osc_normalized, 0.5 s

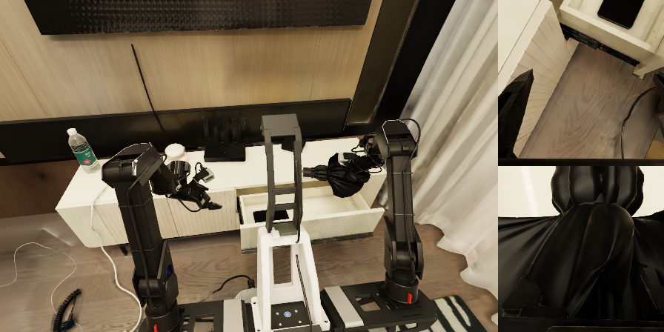R 443 -329 348, 35 63 -69, 93 -20 30, 51. L 338 200 371, 37 -62 -69, -87 -50 -1, 100. Camera -294 131 1066, 75 -8 -65, -11 -99 0

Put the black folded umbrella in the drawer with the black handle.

[-0.188, 0.199, -0.365, -0.018, -0.032, 0.344, 0.81, 0.000, 0.000, 0.000, 0.000, 0.000, 0.000, -1.00]
